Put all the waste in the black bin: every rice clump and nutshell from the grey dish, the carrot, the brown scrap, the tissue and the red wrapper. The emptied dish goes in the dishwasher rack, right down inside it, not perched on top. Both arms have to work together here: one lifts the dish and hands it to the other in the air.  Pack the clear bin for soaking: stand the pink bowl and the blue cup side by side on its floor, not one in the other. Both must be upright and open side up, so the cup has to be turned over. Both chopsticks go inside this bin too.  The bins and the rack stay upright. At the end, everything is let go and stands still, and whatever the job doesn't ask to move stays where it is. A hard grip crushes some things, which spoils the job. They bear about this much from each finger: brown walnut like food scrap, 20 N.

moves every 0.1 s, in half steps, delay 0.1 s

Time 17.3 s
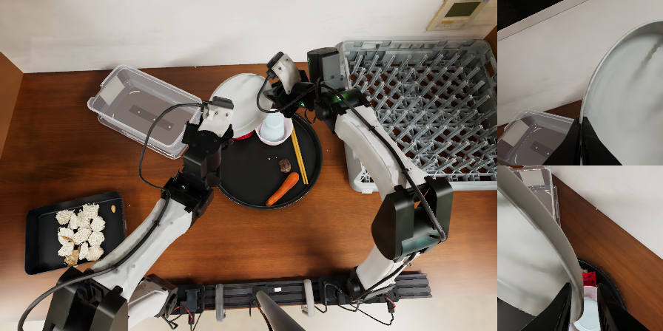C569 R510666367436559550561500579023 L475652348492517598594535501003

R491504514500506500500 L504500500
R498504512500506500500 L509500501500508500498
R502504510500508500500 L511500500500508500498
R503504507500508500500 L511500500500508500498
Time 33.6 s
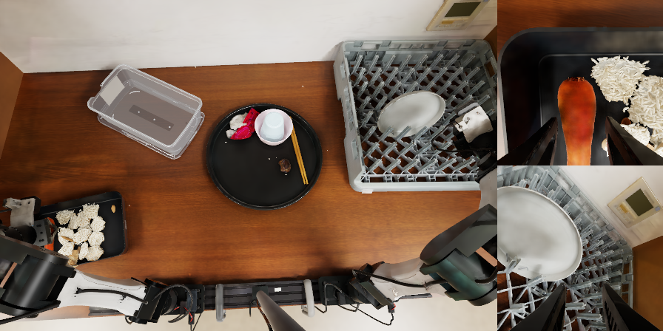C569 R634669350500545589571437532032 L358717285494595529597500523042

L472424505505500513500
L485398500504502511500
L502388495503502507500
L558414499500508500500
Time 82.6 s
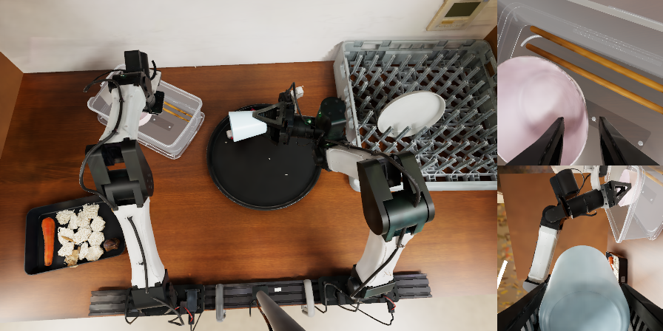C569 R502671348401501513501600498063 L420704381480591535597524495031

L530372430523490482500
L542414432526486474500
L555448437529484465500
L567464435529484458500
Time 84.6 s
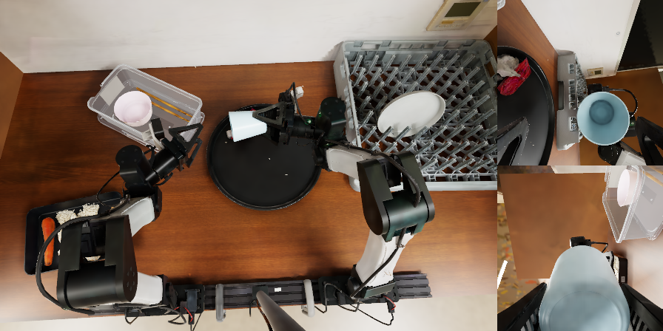C569 R502671348401501513501600498063 L471673340574505567510401496092

L539478463485534478500
L526488474489522487500
L519490484495516493500
L515492488499512496500
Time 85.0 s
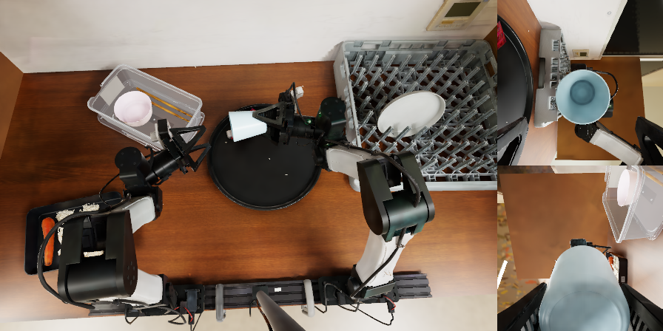C569 R502671348401501513501600498063 L474671337581501559500400502092

L513492490502510499500
L512490491502508499500
L510490494503506501500
L507492497
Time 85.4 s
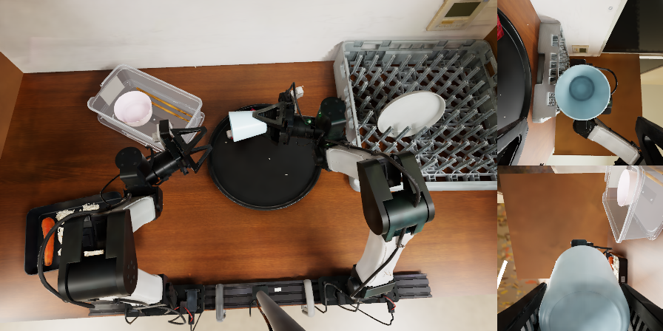C569 R502671348401501513501600498063 L475671336583501556499400503092

L504490499
L502490499
L501490502
L501488502
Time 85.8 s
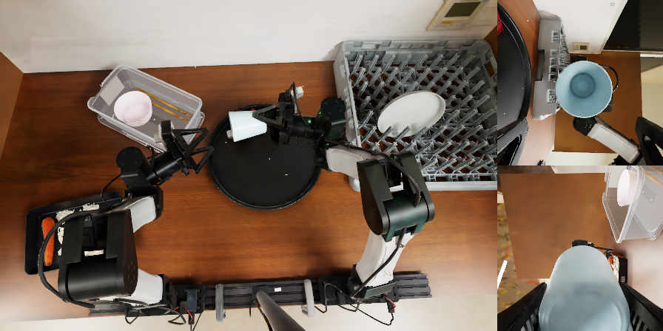C569 R502671348401501513501600498063 L475672335583502555499400504092

L499488503
L499490503
L499492503
L499496503
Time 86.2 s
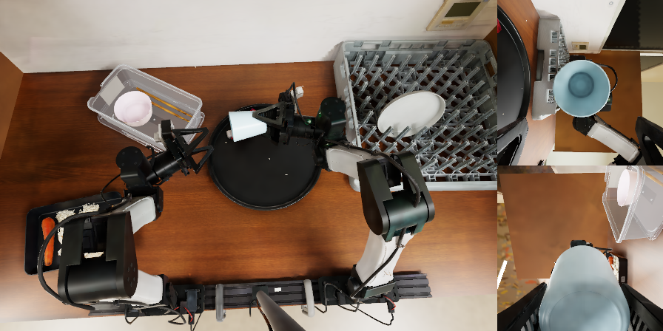C569 R502671348401501513501600498063 L475671335583501555500400503092

L499496503
hold
hold
hold
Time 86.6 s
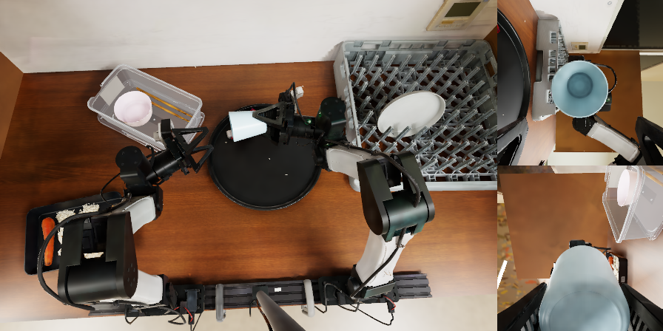C569 R502671348401501513501600498063 L475670335583501555500400502092

hold
L514500518
L527500535
L552504548500500500500
L567520555495496498500
L567526555493494498500
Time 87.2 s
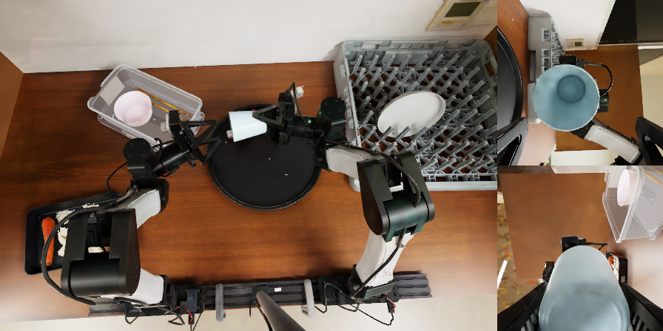C569 R502671348401501513501600498063 L484667340586499552500400497092

L558524554493492498500
L541522544491490499500
R489498489 L543524528488494498500
R490496491 L523534515487494499500
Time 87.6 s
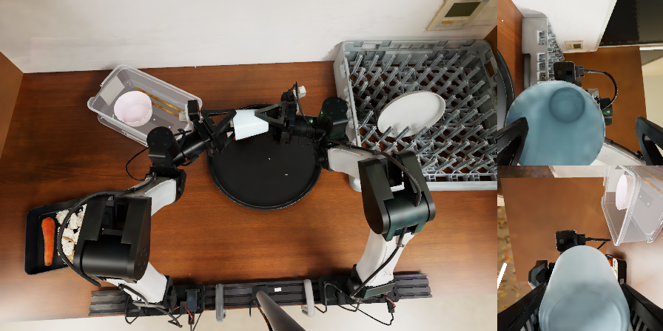C569 R503672348401502515501600497063 L493665346584498554500400495092

R493494494 L512540508485496500500
R494492496 L509542505485500500500
R497492497 L509542501485502500500
R497492499 L511542500485502500500
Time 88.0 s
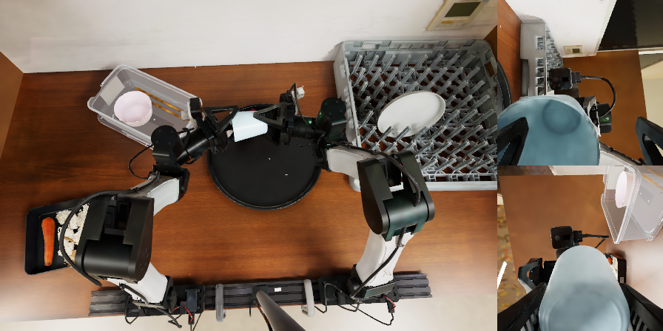C569 R502672348401502514501600497063 L493665348583497556500400495092

R497494499 L511542500485502500500
R497492499 L510540498485504500500
R498490501 L510536494487504499500
R498488501 L512532491489506500500
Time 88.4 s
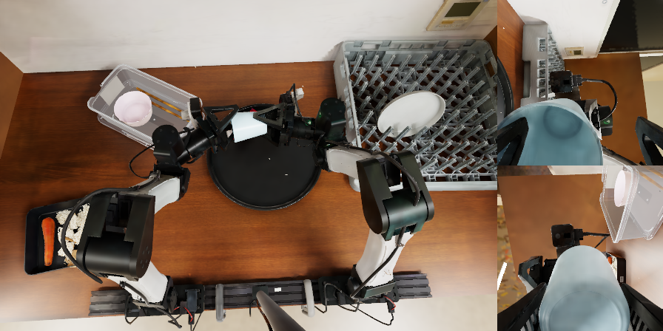C569 R502673348401502514502600496063 L493666349582498557500400496092

R498488501 L512532491489506500500
R498488501 L499526475487506499500
R500488500 L487522456485506500500
R500490500 L470534456478508500500
R501490504 L457546463474510500500
R506490510504504500490 L469558493478504498500
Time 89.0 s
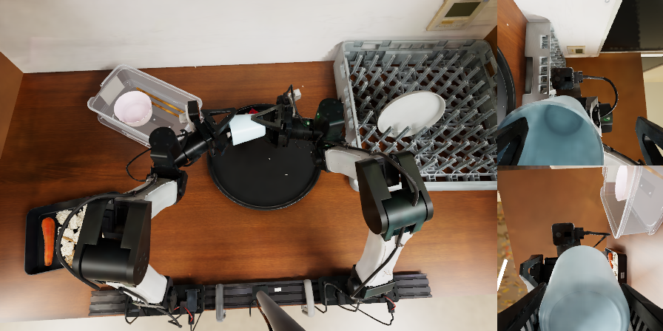C569 R501672346401502511501600496063 L491667346583501555501400501092

R509492512504504500490 L478562521485494500500
R508492510 L486558529487488499500
R506490504 L486554529487486499500
R503490497 L482554520483484500500
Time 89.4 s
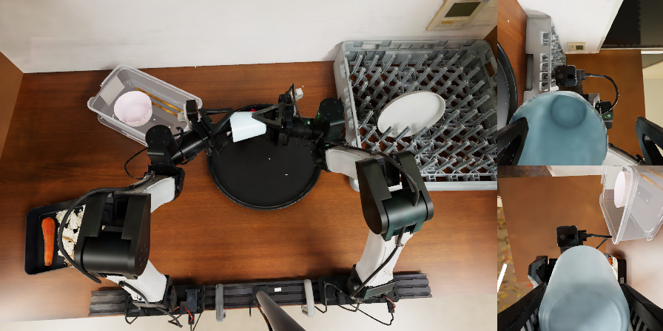C569 R502673348401502515502600496063 L490668347584499554499400499092

R500490496503496501490 L480554519484484502500
R500490494503494501490 L479554517484484502500
R500490494503494501490 L478552515484486502500
R500490494503494501490 L478552515484486502500
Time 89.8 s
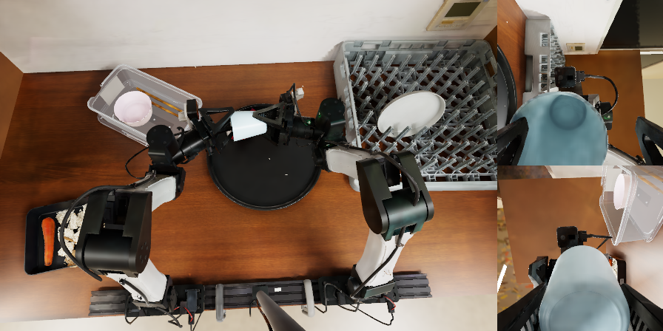C569 R502673348401502515502600496063 L491668348584499554499400499092

R498490494503494501490 L478552515484486502500
R498492494 L480552514484486502500
R497492493 L478552515484486502500
R497494493 L478554515484486502500
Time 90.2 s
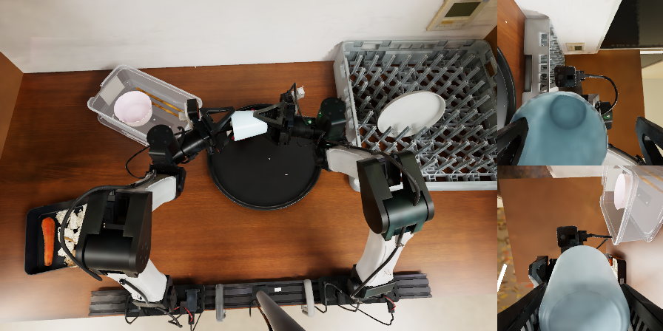C569 R503672349401502515501600496063 L491667348584498554499400498092

R495494493 L478554515484486502500
R495494493 L469546497484486502500
R495496493 L460540479484486502500
R495498493 L442538467482484503500
L425540463480484504500
R502504510498508501490 L426544476480486504500
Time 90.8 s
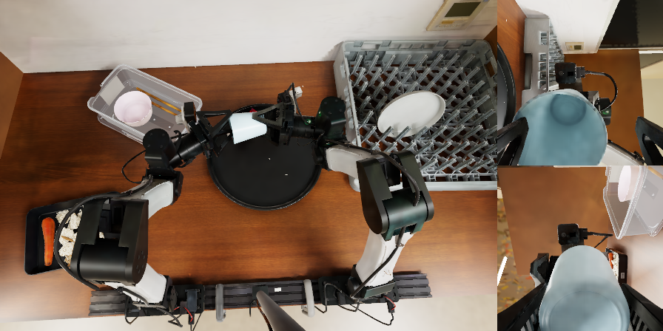C569 R501670346400501508501600499063 L486667344583501556499400502092

R506508515497512499490 L439538481486490503500
R507524517490514497490 L468510485
R507532517488514496490 L481500484
R506530515490512497490 L488498485
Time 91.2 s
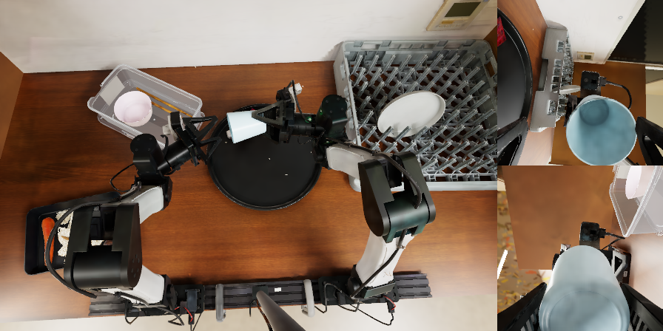C569 R501668346400500508500600501063 L480673343580506559500400510092

R505528513493512498490 L488498485
R506526509495508498490 L488510507501496502500
R503526503495504498490 L489522526498492501500
R503520501 L492528546501486502500
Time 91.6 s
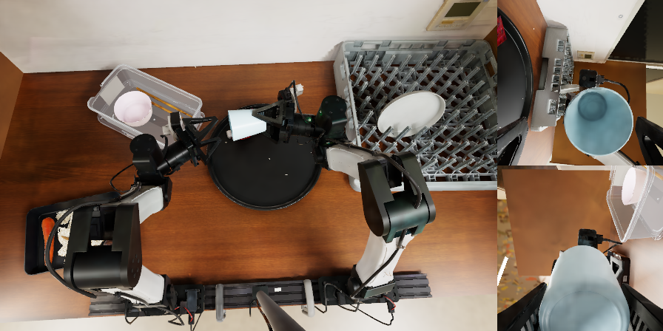C569 R502669347401500512500600500063 L480674343580507559500401511092

R503518501 L496528566503480501500
R502516499 L497508562505478502500
R500512500 L498498548505480502500
R499508498 L494492533504484500500
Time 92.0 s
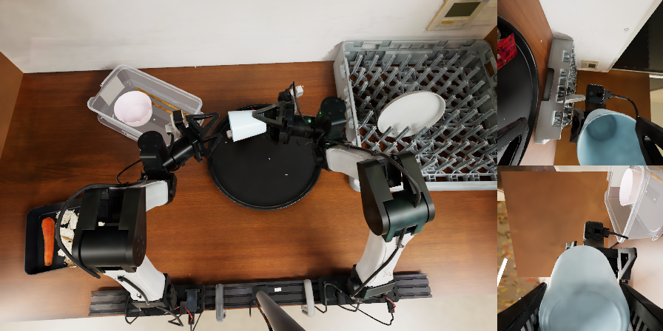C569 R502670347401501512501600499063 L480679350575508565501401511092

L493494524504490500500
L492496518504492499500
L495494515504494499500
L495494515
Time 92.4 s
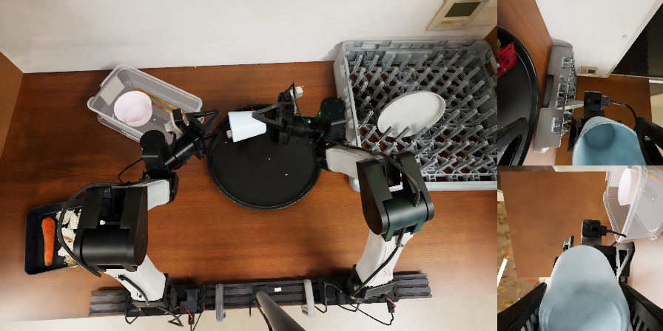C569 R502671347401501512501600499063 L480678352573507568501400510092

L496496512
L498494512
L498496507
L500498504
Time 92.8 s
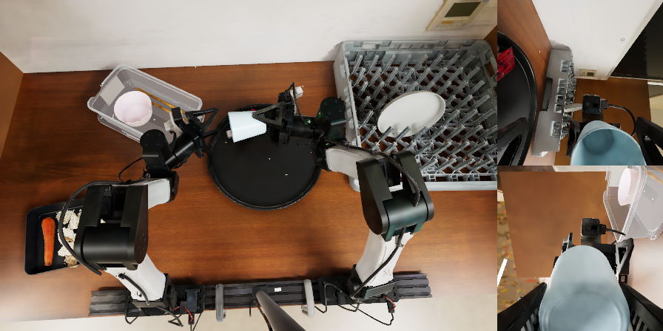C569 R502671347401501512501600498063 L479678353572507569500400509092

hold
hold
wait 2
L506476498506504500500
L512452497513508501500
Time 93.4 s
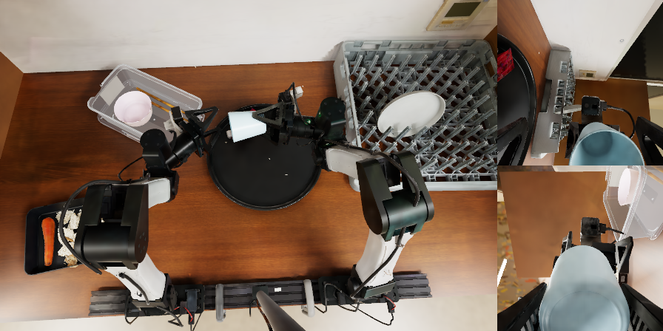C569 R502671347401501512501600498063 L479678354572506569500400509092

L517450493514512499500
L520454486513514499500
L517464483511512500500
L513468484508510499500
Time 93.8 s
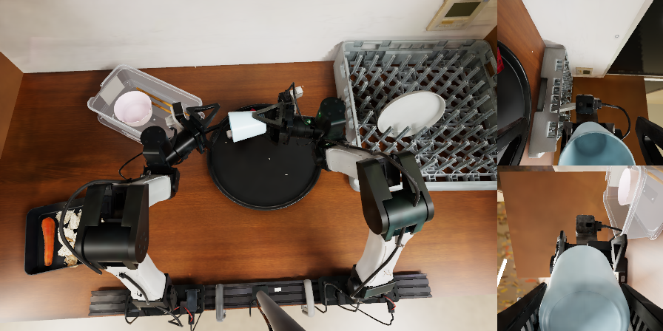C569 R502671347401501512501600498063 L481675354574504567500400506092

L507468486508508499500
L506468487508506499500
L504468490509506501500
L504470490509504501500
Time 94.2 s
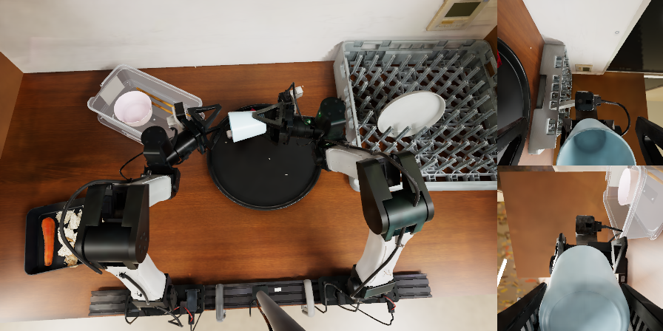C569 R502671347401501512501600498063 L482674353576503565500400505092

L503476492506504500500
L502486495
L501496497
hold
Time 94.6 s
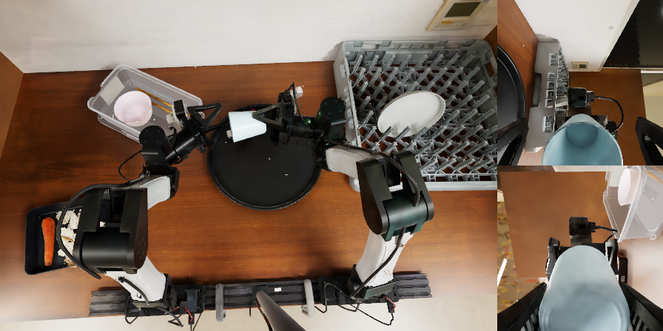C569 R502671347401501512501600498063 L482671352577501564500400502092

hold
L507500497500502500500
L519500493500504500500
L534500489500508500500
L543500485500510500500
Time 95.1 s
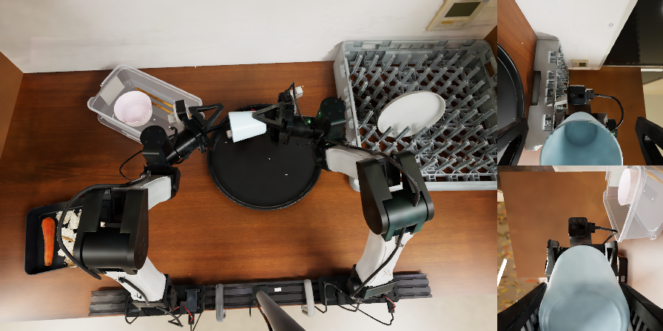C569 R502671347401501512501600498063 L485671351578501562500400502092

L543502483500510500500
L541502484500510500500
L535502486500508500500
L530502488500508500500
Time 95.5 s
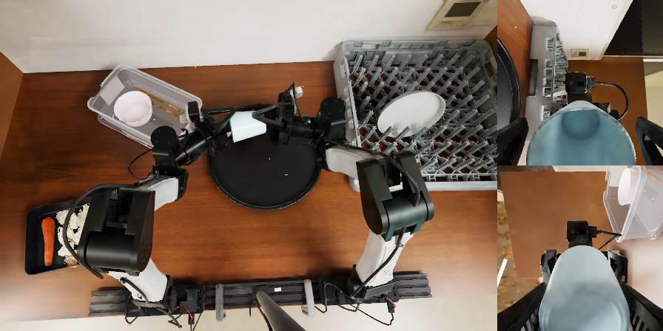C569 R502671347401501512501600498063 L493671348582501557500400502092

L517500493
L507502497
hold
hold
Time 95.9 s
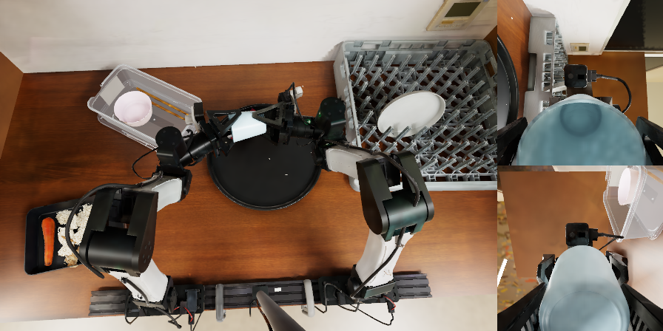C569 R502671347401501512501600498063 L494671347583501555500400502092

L502502499500500500460
L502502499500500500460
L500500500500500500460
L500500500500500500460
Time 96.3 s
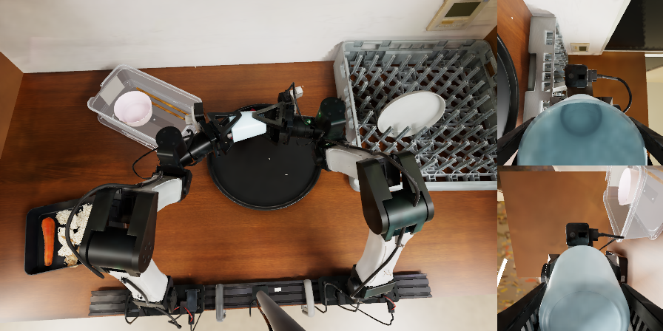C569 R502671347401501512501600499063 L494671347584501555500400502074

L500500500500500500460
hold
hold
R500500500500500500523
R500500500500500500523
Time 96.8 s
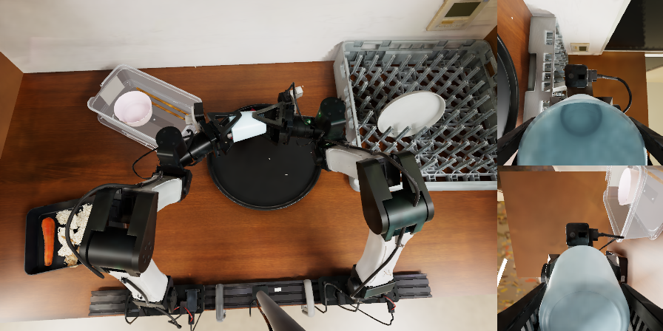C569 R502671347401501512501600499066 L495671347584501555500400502074

R500500500500500500518
hold
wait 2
R515500505 L484496491
R529500508 L468492485
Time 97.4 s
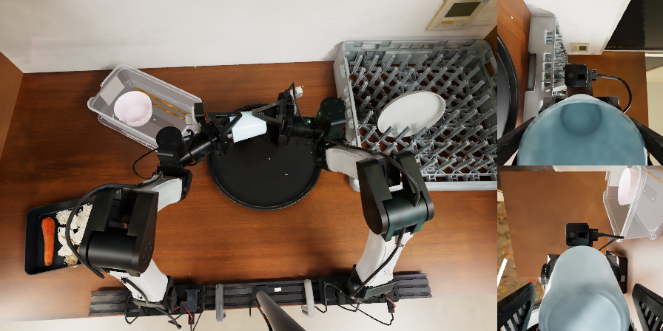C569 R502671347401501512501600498084 L495671347584501555500400502074

R555492498500502500500 L444468477507498502490
R574486486502504499500 L421456475512498502490
R584476467510520494500 L419462485514492518490
R584456456525534488500 L429476494513486533490
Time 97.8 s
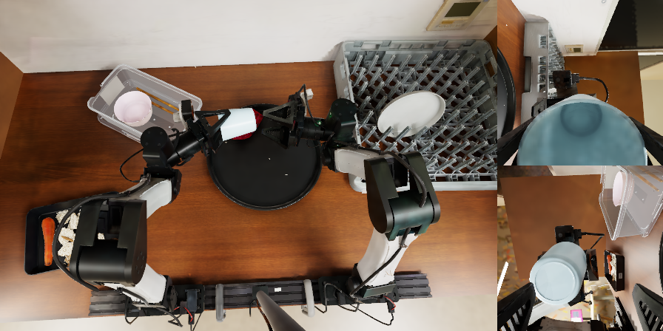C569 R513675346401504516502600491085 L484663346582500557501400498074

R577436461546546480500 L444494505515486548490
R575438479555556472500 L445488520526486559490
R578446495556560463500 L442486534528490566490
R580448501553562455500 L441490541530494570490
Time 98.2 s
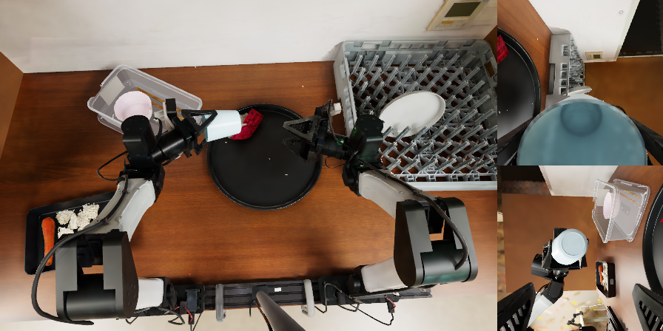C569 R524668337408512538514599502085 L477665345577522560525403504074

R583446504551558445500 L442494543528504571490
R589448503550556435500 L441498541524510572490
R596460503542550421500 L437506547521518575490
R602464502536546412500 L432524551516524578490
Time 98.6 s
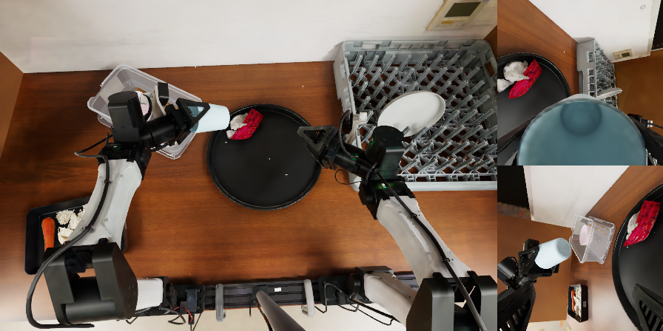C569 R535667332427532560543590504085 L470662349569544557555416498074

R607458505532534401500 L426536551512530584490
R611456503526524393500 L420542549511536586490
R613464496518510388500 L415544551511540586490
R612470490509500387500 L410548555507542583490
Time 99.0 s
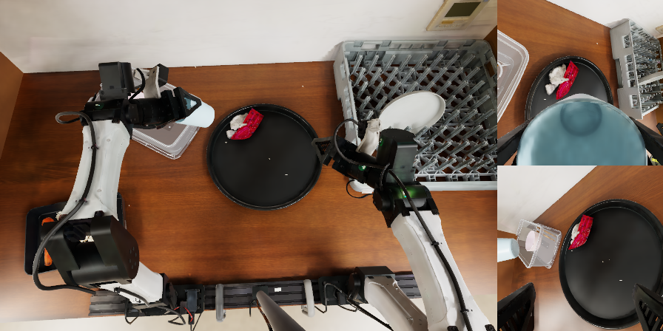C569 R549669327456564564581559496085 L461664355556569546581443487074

R606478484503490393500 L405554564507538581490
R598484481498484402500 L399556570505534578490
R577488487498484423500 L394572564499530574490
R555484493500486442500 L391588556493524569490
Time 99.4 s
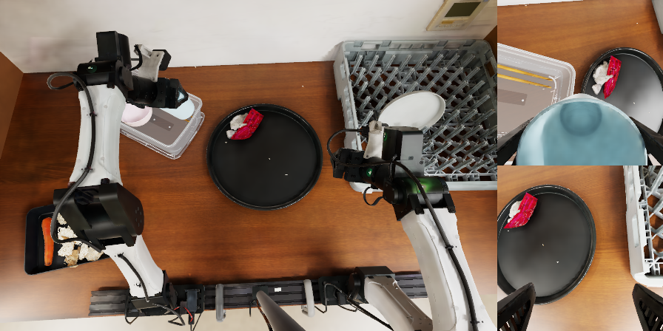C569 R562672320486583554599516500085 L449667366535584541592476470074

R534472504507490463500 L406618524482520557490
R521468509511494478500 L424638494475516545490
R512466515512498487500 L446640483475510529490
R508466514512500491500 L463644482477506518490
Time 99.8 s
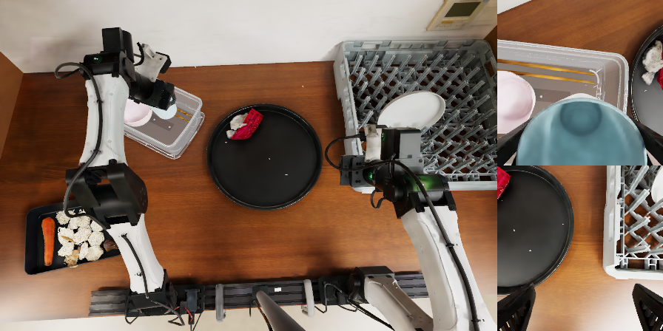C569 R566673319495585552600503505085 L439681370517592535593497462074

R507466512512502493500 L474642482478502511490
R505466513511500496500 L478640483479500506490
R504474509509500496500 L482624481482500503490
R502482506507500497500 L484610481484500502490
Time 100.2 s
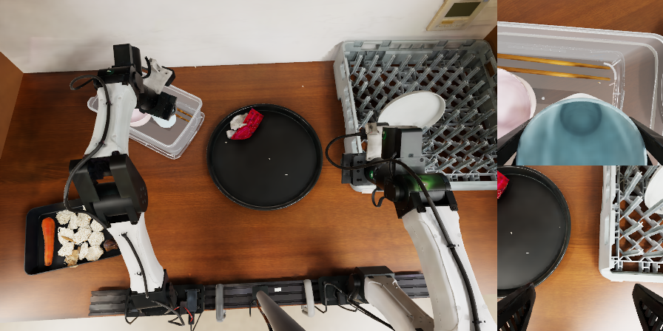C569 R567670320497584554600500505085 L437695371514593534592500461074

R501490502 L483586485488500503490
R501490502 L483572490490498502490
R499492503 L483562485488498503490
R499494503 L485560478486498501490
